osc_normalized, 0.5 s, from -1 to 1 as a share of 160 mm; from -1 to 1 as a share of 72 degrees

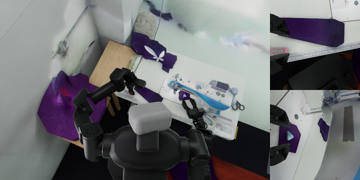R 392 -355 33, 91 24 -35, 25 -97 0, 42. L 423 49 75, -16 -27 -95, -86 50 0, 42. Camera -27 57 1345, 34 0 -94, 4 -100 2

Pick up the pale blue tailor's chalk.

[0.089, 0.021, -0.122, 0.002, 0.002, 0.022, 0.11, 0.000, 0.000, 0.000, 0.000, 0.000, 0.000, 0.09]
